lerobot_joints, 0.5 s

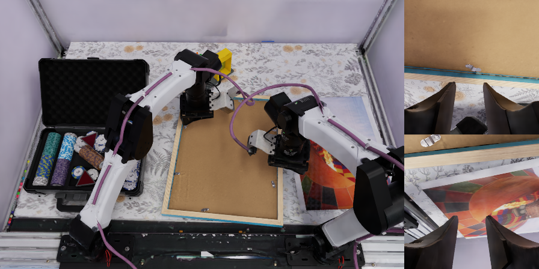R joints 24 86 61 -68 4 -53, 214 -248 92, -1 -8 -100, 98 -20 1, 36. L joints -34 141 130 -79 2 54, 398 71 52, 0 -3 -100, -100 -3 0, 34. Camera -186 -5 929, 51 3 -86, 2 -100 -2
{"right_j1.pos": 24.4, "right_j2.pos": 86.2, "right_j3.pos": 61.0, "right_j4.pos": -67.8, "right_j5.pos": 3.9, "right_j6.pos": -53.4, "right_grip.pos": 42, "left_j1.pos": -33.6, "left_j2.pos": 141.2, "left_j3.pos": 130.2, "left_j4.pos": -78.6, "left_j5.pos": 1.7, "left_j6.pos": 54.0, "left_grip.pos": 39}

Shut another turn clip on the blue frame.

{"right_j1.pos": 34.7, "right_j2.pos": 89.3, "right_j3.pos": 58.7, "right_j4.pos": -62.5, "right_j5.pos": 1.3, "right_j6.pos": -41.3, "right_grip.pos": 43, "left_j1.pos": -33.6, "left_j2.pos": 141.2, "left_j3.pos": 130.1, "left_j4.pos": -78.6, "left_j5.pos": 1.6, "left_j6.pos": 54.0, "left_grip.pos": 41}
